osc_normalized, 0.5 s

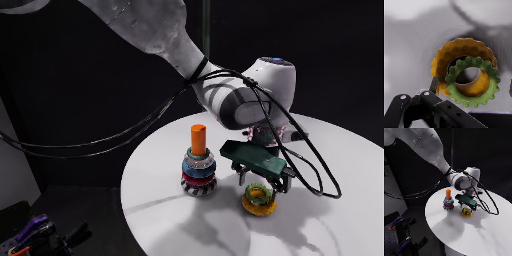R 631 -240 33, 0 0 -100, -9 100 1, 89. Camera 181 -469 489, 61 63 -48, 71 -70 -2

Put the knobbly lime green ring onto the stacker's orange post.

[-0.002, 0.001, 0.000, 0.000, 0.000, 0.000, -1.00]
